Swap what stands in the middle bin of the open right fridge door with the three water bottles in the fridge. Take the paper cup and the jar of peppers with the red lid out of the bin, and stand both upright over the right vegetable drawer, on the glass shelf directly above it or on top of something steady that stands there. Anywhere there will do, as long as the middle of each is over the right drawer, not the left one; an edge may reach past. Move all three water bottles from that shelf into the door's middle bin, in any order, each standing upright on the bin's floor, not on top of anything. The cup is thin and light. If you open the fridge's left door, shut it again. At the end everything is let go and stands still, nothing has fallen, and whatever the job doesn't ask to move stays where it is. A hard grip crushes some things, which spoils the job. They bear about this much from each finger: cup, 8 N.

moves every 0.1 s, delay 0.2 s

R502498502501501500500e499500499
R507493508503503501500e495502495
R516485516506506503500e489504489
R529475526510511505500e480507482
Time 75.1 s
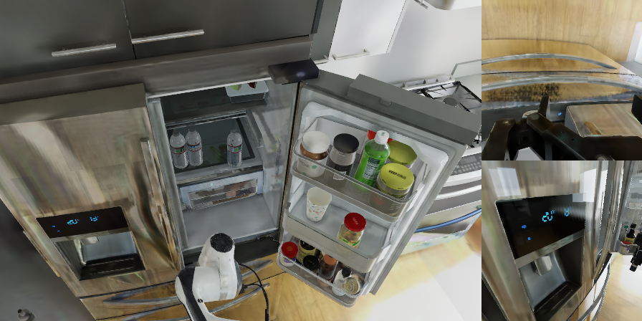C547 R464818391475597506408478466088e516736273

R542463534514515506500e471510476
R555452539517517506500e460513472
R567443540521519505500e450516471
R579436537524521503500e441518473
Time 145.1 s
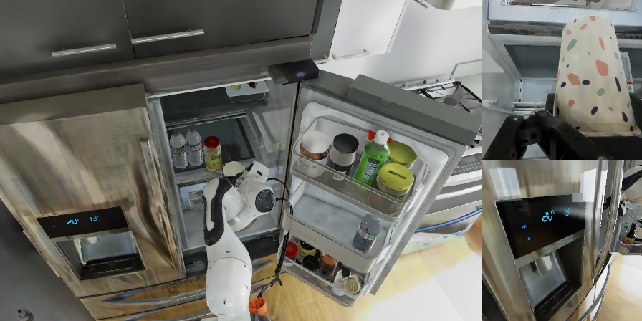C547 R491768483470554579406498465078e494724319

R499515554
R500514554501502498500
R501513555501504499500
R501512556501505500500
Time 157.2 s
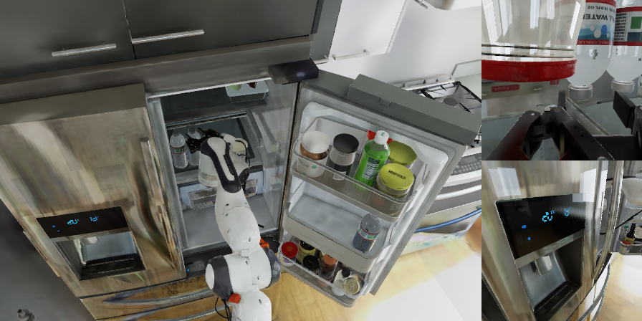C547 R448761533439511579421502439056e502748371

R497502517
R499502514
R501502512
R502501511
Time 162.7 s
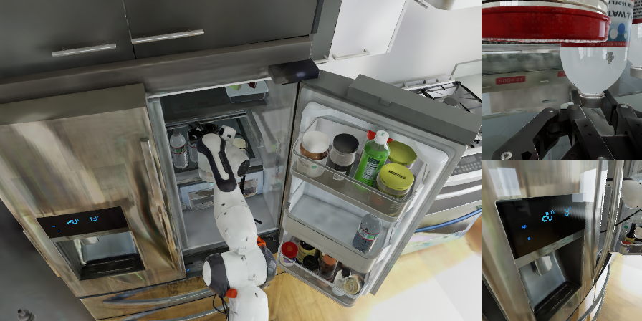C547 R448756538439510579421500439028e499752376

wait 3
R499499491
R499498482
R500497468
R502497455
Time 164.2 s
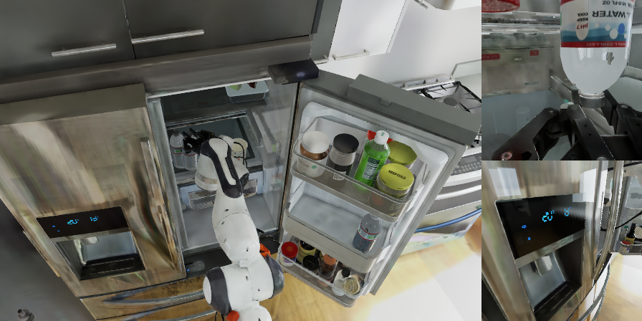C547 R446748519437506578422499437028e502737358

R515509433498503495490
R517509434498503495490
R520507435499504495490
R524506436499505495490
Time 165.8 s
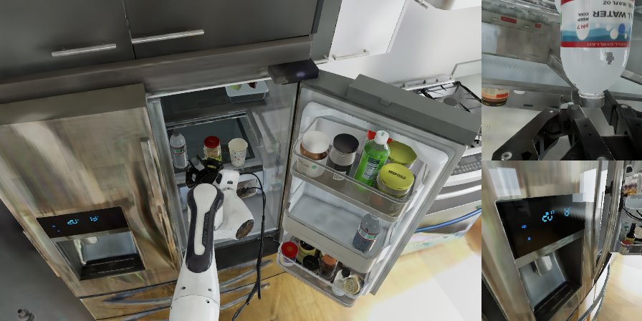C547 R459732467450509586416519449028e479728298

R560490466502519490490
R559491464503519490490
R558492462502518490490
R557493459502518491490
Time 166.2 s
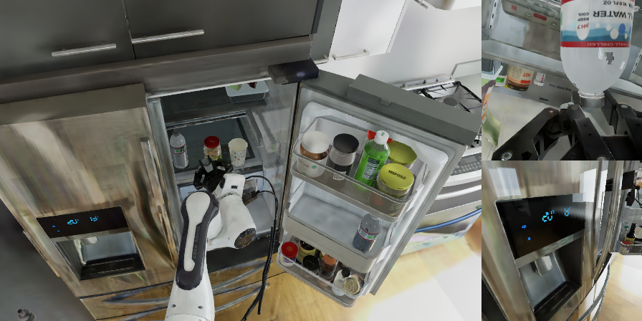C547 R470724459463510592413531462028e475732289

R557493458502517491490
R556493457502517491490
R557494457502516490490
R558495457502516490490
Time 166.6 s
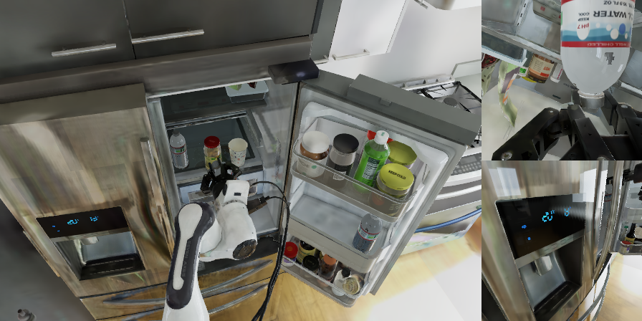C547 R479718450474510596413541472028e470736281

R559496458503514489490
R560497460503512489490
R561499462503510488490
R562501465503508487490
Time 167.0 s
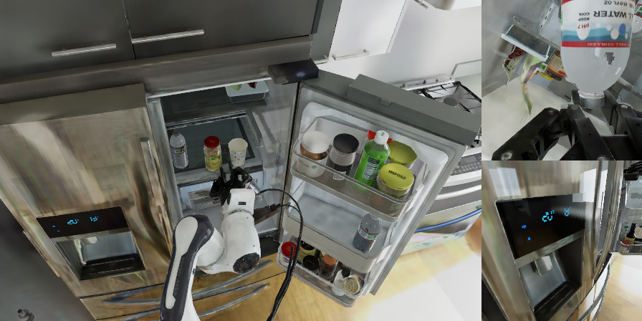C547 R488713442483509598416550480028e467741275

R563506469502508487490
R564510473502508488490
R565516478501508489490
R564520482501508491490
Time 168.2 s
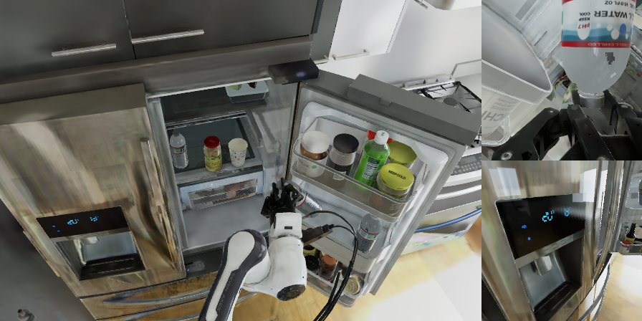C547 R530716429499505600426567496028e470742272

R562530497499509514490
R561529497499507517490
R560525497499506522490
R559519497500506526490
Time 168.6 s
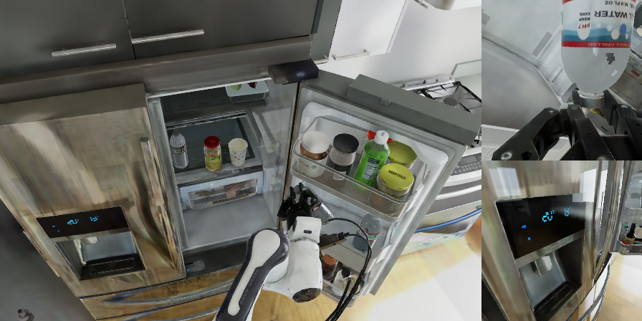C547 R544723430504506600419559500028e474738276

R558514496500505527490
R557511496500505528490
R543508496500504520490
R540507496500504519490
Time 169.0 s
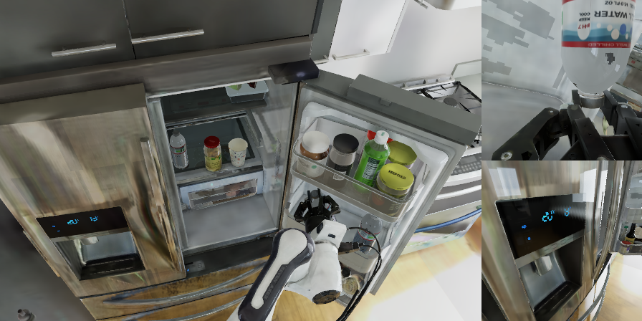C547 R558729430506508600408538502028e478734280

R536507495500504518490
R535506494500503518490
R528506493500503514490
R526506493500503512490
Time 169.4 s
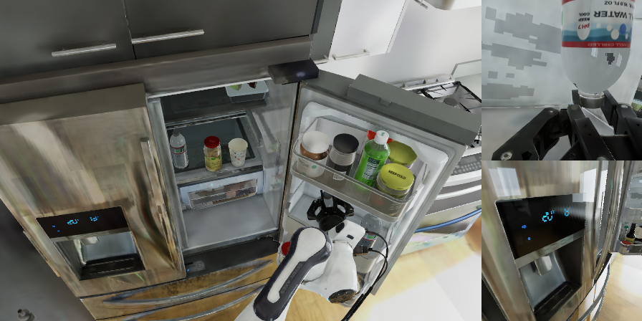C547 R567730430506509599402521504028e482731285

R523506493501503512490
R522506493501503511490
R522506493501503511490
R519506493500502509490
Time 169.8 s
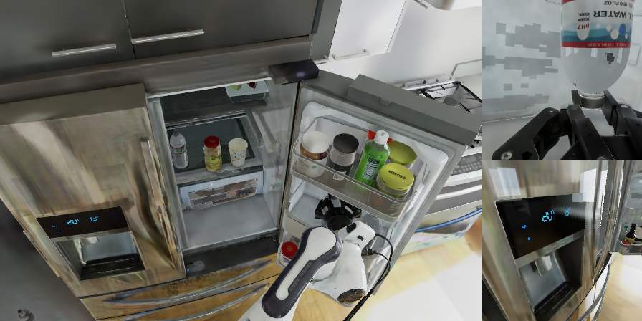C547 R573730430506510599401510505028e484730287

R517508493500502507490
R515511492500502506490
R513513492500502506490
R512512492500502505490
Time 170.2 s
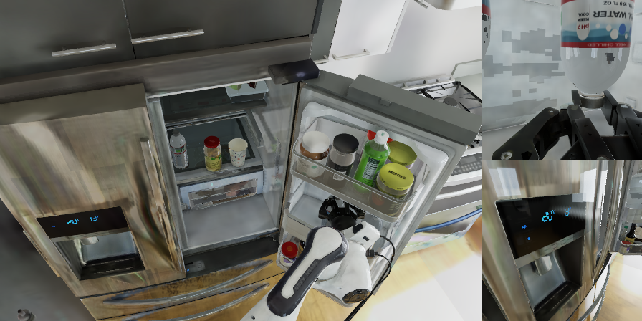C547 R575731431506510599400505506028e485729289

R510510491501502505490
R509508491501502504490
R508506491501502504490
R508506491501502504490
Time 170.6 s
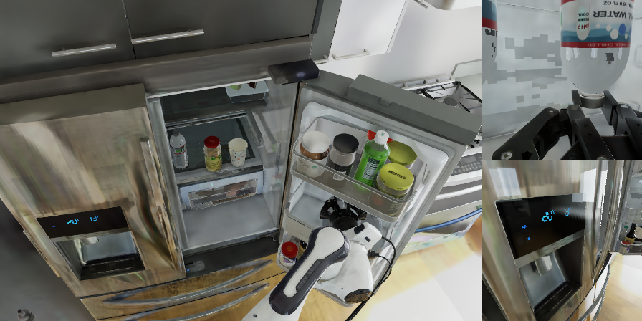C547 R577732431506511599400503506028e486729289

R508506491501502504490
R506506492501502503490
R503506494
R500504496
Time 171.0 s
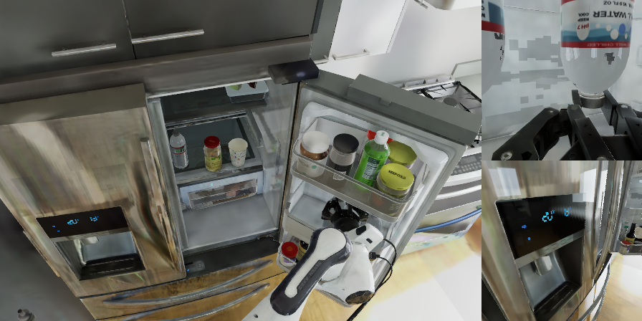C547 R578733430507511599400502507028e486729289

R498502498
R497500499
R497500499
R497500499
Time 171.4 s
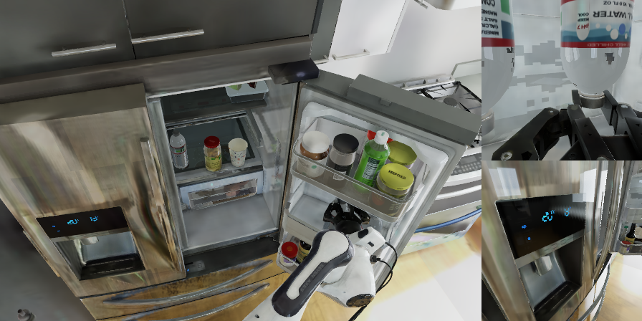C547 R579734429508510599400500508028e485729290

R497500499
R497500499
R498500499
hold
hold
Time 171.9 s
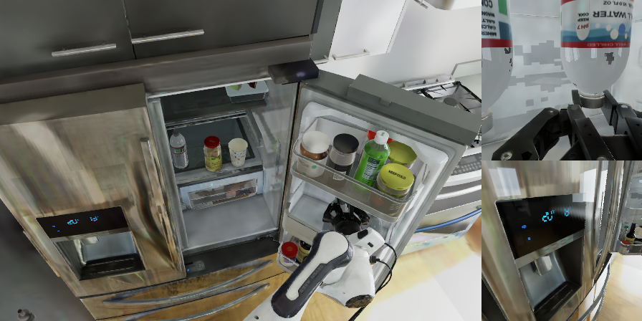C547 R579734428508510599400499508028e485729289

hold
hold
hold
R501499501500500500528
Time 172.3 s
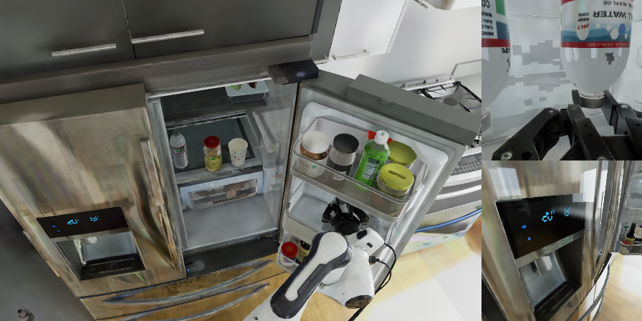C547 R578734428508510599400500508028e485729289

R501499501500500500528
R501499501500500500528
R501503501499500500519
R502507502499500501509
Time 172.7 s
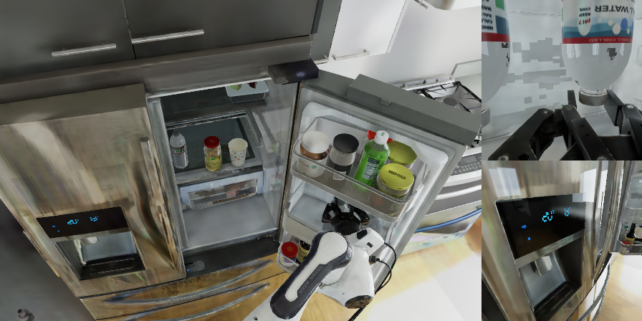C547 R578733428508509599400500508037e485729289

R502509503
R502509503
R502508503
R502506502
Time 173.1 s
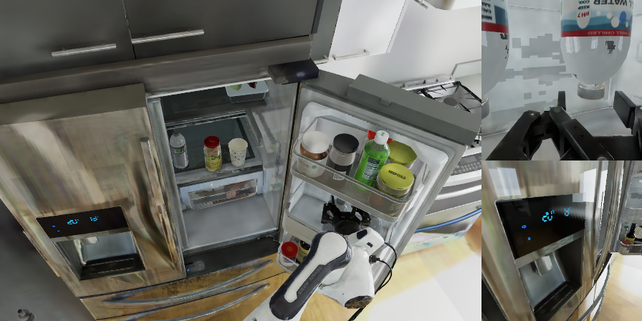C547 R578732428508509599400500508056e484729288

R501503501
hold
hold
hold
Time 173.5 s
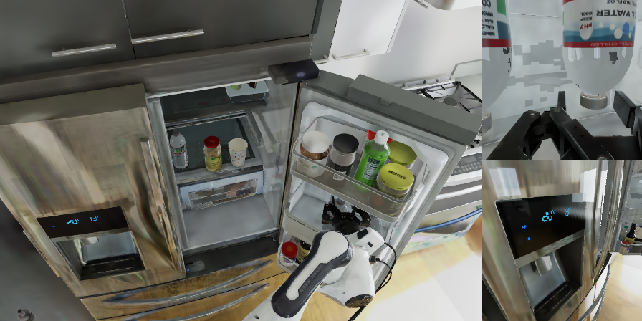C547 R579734429508510599400500508056e485729289

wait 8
R499498490
R498498482
R492497471
R485498463499498500500
R476499466498497500500
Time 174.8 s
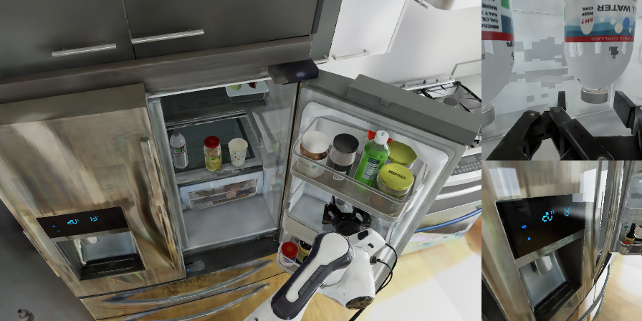C547 R579732427508509599400500508056e484730288

R471500472498496501500
R462503485498494501500
R456507494497492501500
R452510503496491501500
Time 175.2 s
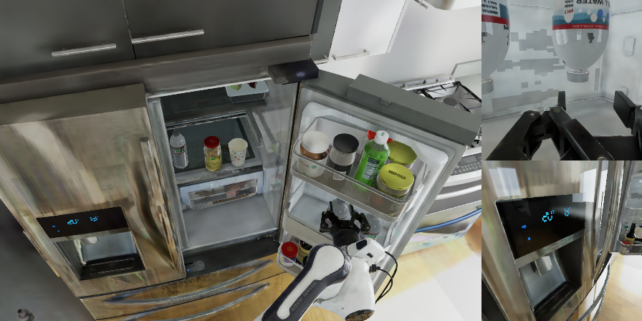C547 R574729419505507600400501505056e479733282

R451511508495491501500
R450510512495491501500
R451510513495491501500
R451510514495491501500
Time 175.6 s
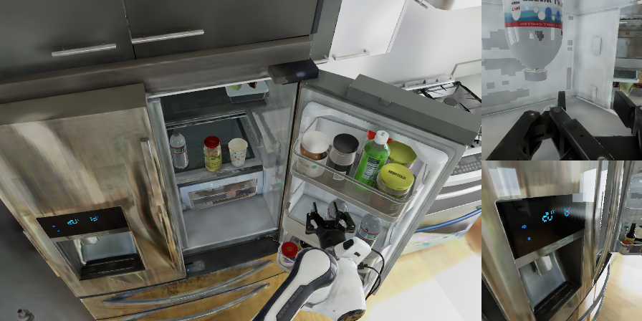C547 R561730420496508600400502496056e475736278

R452510514495491501500
R453510515496491501500
R454510516496491501500
R455511518496491501500
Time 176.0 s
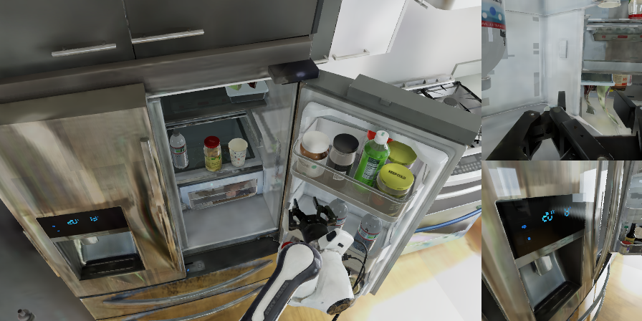C547 R546731424487510599401502487056e474738276

R456510520496491502500
R457510522496492502500
R458510525497492502500
R460511528497493502500
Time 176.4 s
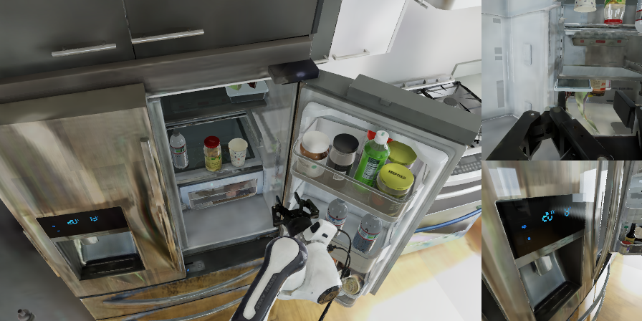C547 R533732429478513597403503477056e475738275

R462511530497493501500
R465510533497494501500
R467508535497494500500
R469507538498495499500
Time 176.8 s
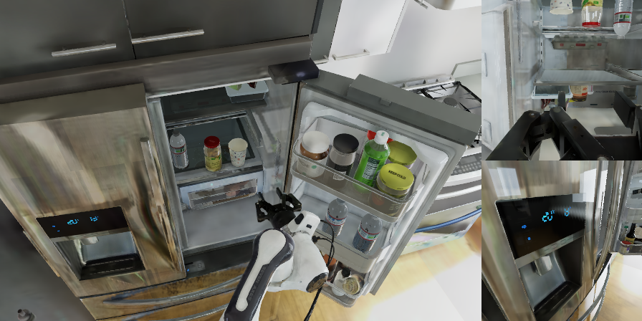C547 R521735435470514594405501469056e476737275

R470507540498495499500
R471507542498496499500
R472508543498496498500
R473508544498497498500
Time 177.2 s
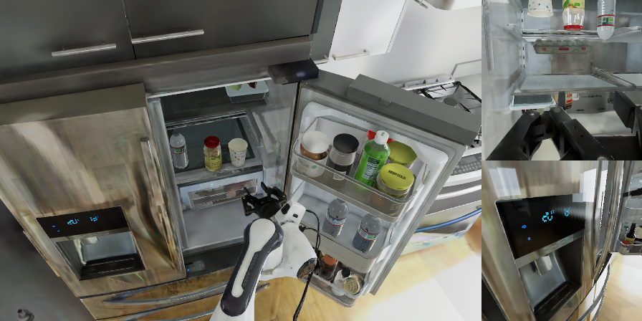C547 R508738443462516591408500461056e479734280

R473508545498497498500
R473508546498497499500
R473508546499497499500
R474508547499497499500
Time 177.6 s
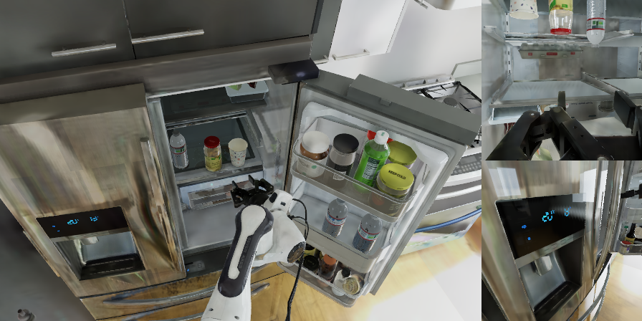C547 R498741453456519588410500456056e482730287

R474509547499497499500
R473509548500497499500
R473509548500498499500
R472509548500498499500
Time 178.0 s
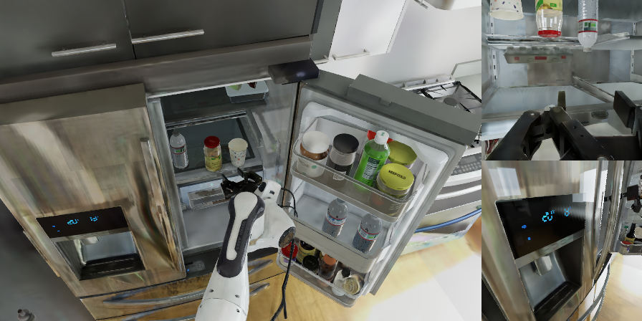C547 R488743463452520585413499451056e485727296

R472509548500498499500
R472508548501498499500
R472509549501498500500
R472509549501498500500
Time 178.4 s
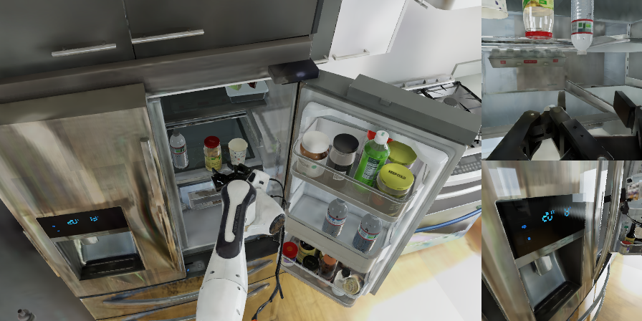C547 R479746473448520583415499447056e488725306

R472510549501498500500
R472509549502498501500
R471509549502498501500
R471509549502498501500
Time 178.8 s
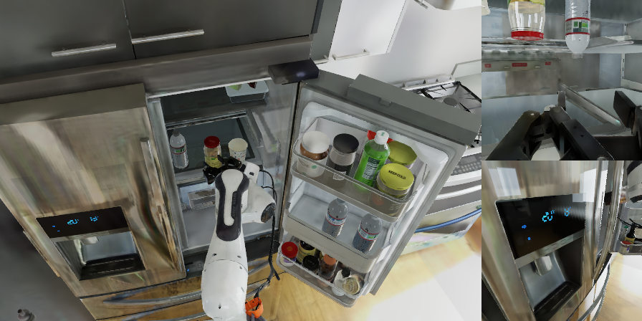C547 R470749483444519581418499443056e492724318

R471510550502498501500
R470510550502498501500
R470510550503499501500
R470510550503499501500
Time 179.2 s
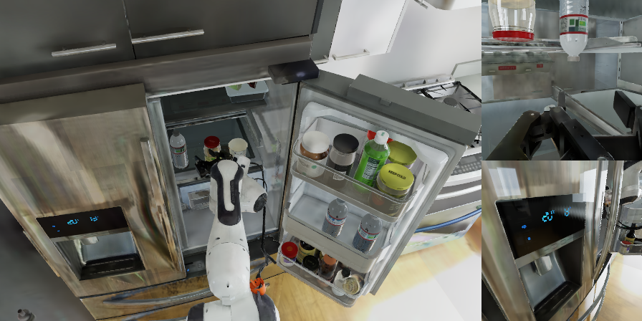C547 R461752494440517578421499439056e496726330

R470510550503499502500
R470509550503499502500
R472509548503499502500
R479507540
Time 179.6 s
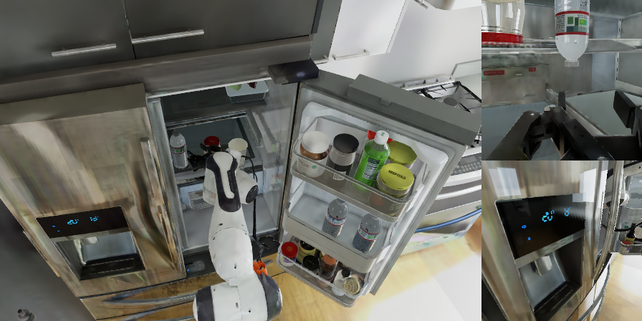C547 R452755504437515576423499436056e498729343

R482506536502500500500
R485505531502500500500
R485504528
R486504525
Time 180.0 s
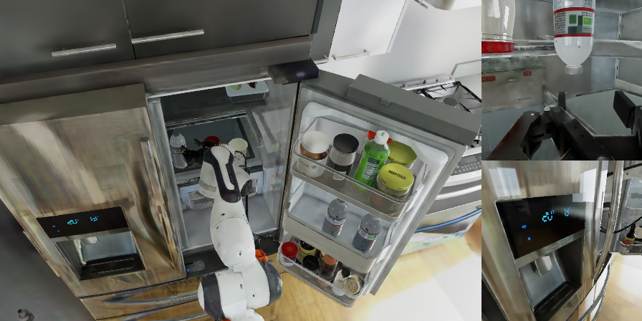C547 R446758512435512575425498434056e500734352

R488504522502501499500
R489504520
R490504518
R491504517
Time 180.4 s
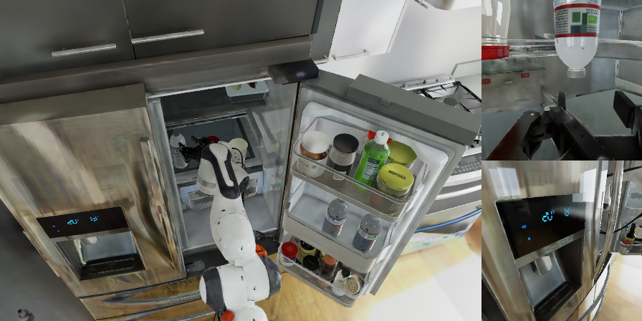C547 R443758518433510574426498433056e500737359

R490504517
R490504516501501498500
R492504514
R495504511
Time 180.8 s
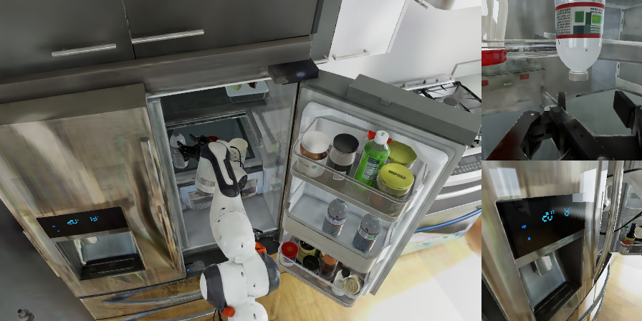C547 R441759520433509574426499433056e500739362

R497503510
R497502508
R496502507
R496502507
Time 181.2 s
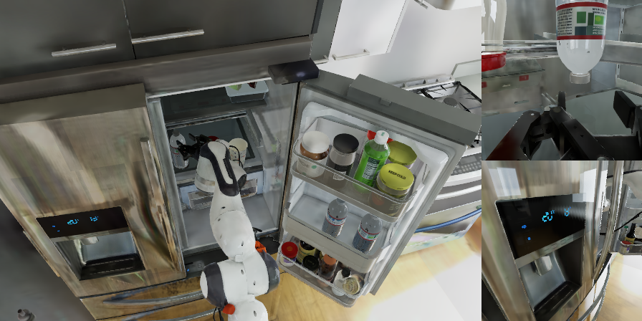C547 R440759522433508573426499432056e499740363

R496503506
R497502505
R499501503
hold
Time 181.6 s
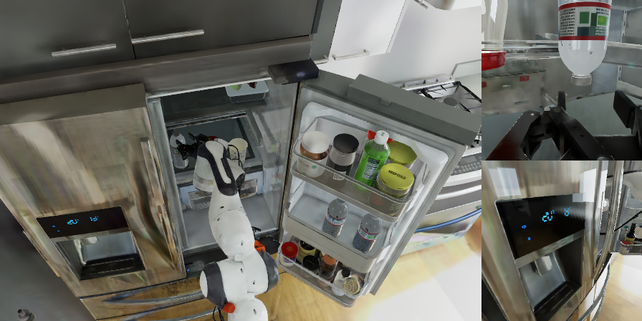C547 R439760523434509574426500433056e499741364

hold
hold
hold
hold
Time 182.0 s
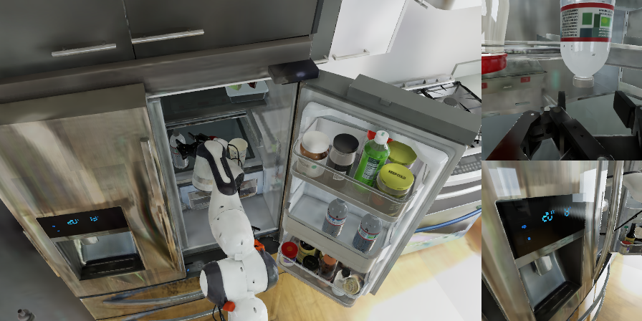C547 R439760524434509574425501434056e499742365

hold
hold
hold
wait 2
R496501503
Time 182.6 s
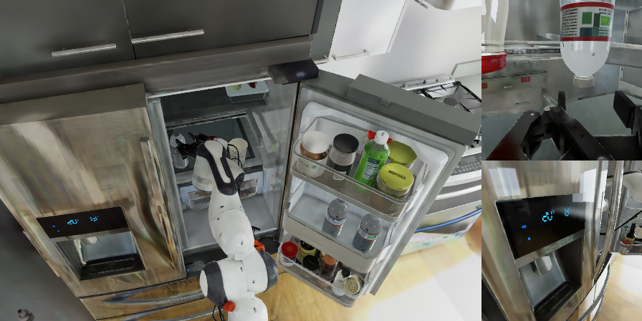C547 R439760524434509574425500434056e499742365

R492501507
R485502514
R482502520
R484503520
R486503521
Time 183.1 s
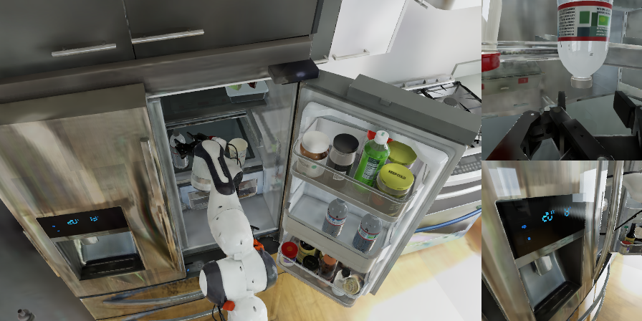C547 R437760525434510574426500433056e498743366

R489503521
R491502520
R492501518
R494501515
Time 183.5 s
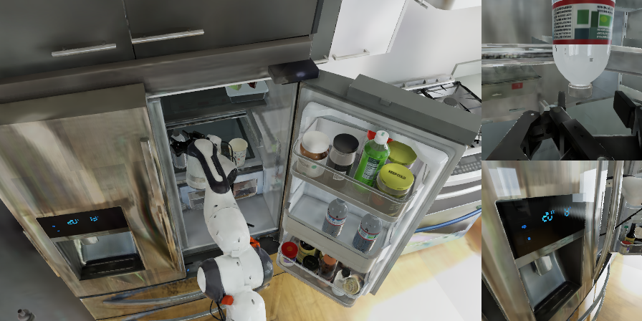C547 R433761528433510574426500433056e496747370

R494500514
R494500513
R494500513
R494501512
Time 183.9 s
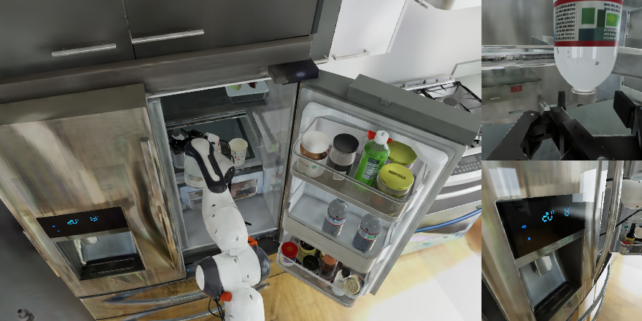C547 R430761531433510574426500433056e494750374

R496501510
R498501508
R499501506
R500501505
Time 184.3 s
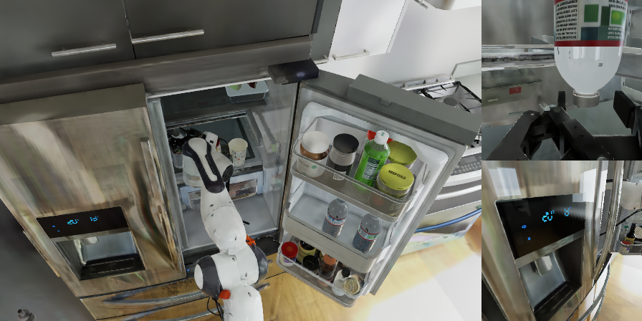C547 R429761533433510574426500433056e493752375

R499501504
R499501503
hold
hold
